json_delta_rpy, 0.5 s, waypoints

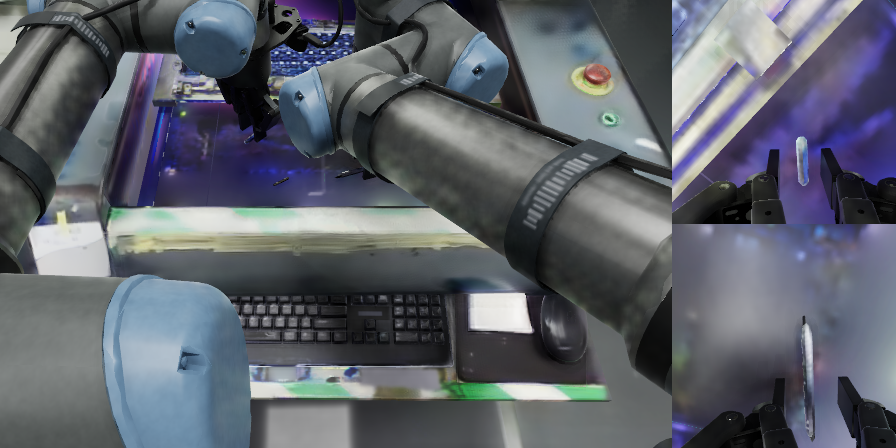R 587 -245 114, 0 1 -100, -100 -4 0, 38. L 704 -91 113, 0 1 -100, -87 -49 0, 30. Camera 141 -31 700, 50 -20 -84, -29 -95 5

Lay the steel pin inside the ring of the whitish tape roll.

{"right": {"position": {"x": 1.0, "y": 0.4, "z": -9.2}, "rotation": {"roll": -0.5, "pitch": -0.1, "yaw": 1.1}, "grip": 0.44}, "left": {"position": {"x": -0.5, "y": -0.3, "z": -6.7}, "rotation": {"roll": 0.0, "pitch": 0.5, "yaw": -0.6}}}
